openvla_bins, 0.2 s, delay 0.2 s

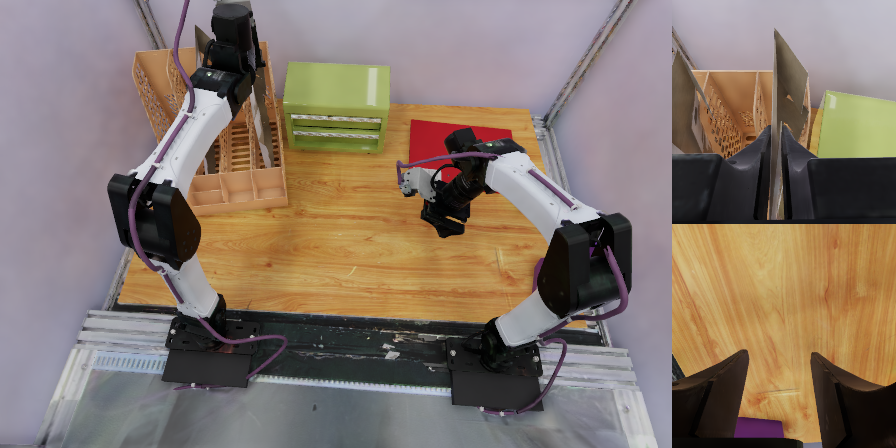R 243 -2 894, -33 43 84, 20 -84 50, 55. L -195 -376 823, -15 -74 65, 99 -13 8, 6. Camera 895, 0 -50 -87

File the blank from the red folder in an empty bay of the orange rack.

128 128 128 128 128 128 154 128 128 128 128 128 127 83
